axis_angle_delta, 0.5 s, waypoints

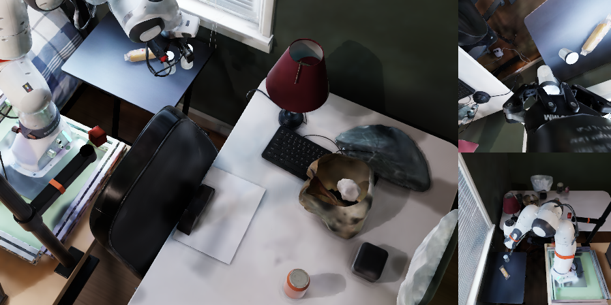R 267 450 63, 12 19 -97, -84 54 1, 44. Camera 907 -527 1541, -20 42 -88, 90 44 0

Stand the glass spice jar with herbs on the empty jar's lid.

position: -10.4 4.1 -2.0; rotation: 0.12 -0.13 0.98 9.9; gripper: 2.0
